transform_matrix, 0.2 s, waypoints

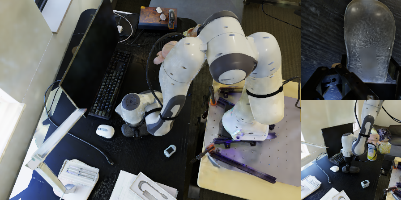R 478 142 35, 1 -3 -100, -35 93 -3, 67. Camera 304 495 1161, 12 -42 -90, -97 -24 -1
matrix: -0.935 -0.354 0.006 0.478 -0.354 0.935 -0.028 0.142 0.004 -0.029 -1.000 0.035; gripper: 0.067

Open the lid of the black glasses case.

matrix: -0.941 -0.307 0.143 0.475 -0.338 0.850 -0.403 0.146 0.002 -0.427 -0.904 0.050; gripper: 0.027
